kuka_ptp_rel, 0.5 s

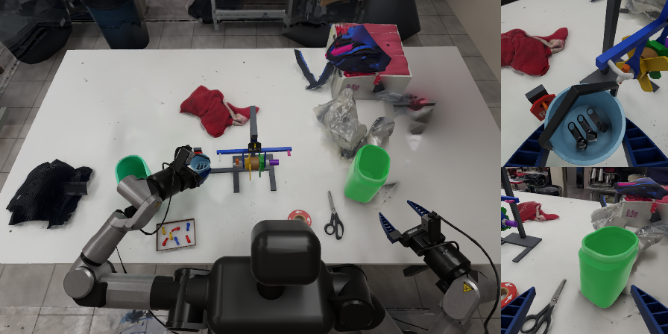R joints 34 -40 -86 -125 55 -77 55, 244 -418 245, 90 35 -28, 37 -93 2, 102. L joints -8 91 24 -125 -81 -53 -95, 432 223 224, 68 -50 -54, -58 -81 3, 64. Camera -125 43 1157, 51 0 -86, -1 -100 -1

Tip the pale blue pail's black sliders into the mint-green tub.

L: PTP_REL {A1 5.10, A2 -6.60, A3 6.02, A4 17.45, A5 15.72, A6 -4.02, A7 26.56}
L: GRIP(49.6)
